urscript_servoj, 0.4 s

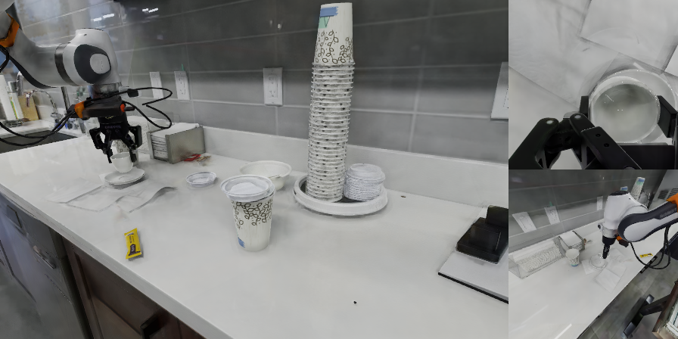R joints 11 17 14 -114 -8 134 -5, 558 248 85, 3 1 -100, -57 82 -1, 64. Camera 134 -579 341, 74 58 -34, 60 -80 -5
servoj([0.1955, 0.3019, 0.2377, -1.9901, -0.1430, 2.3330, -0.0870])
rq_move(69)

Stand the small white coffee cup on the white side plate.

servoj([0.2412, 0.4489, 0.2397, -1.8162, -0.1709, 2.2678, -0.0558])
rq_move(183)
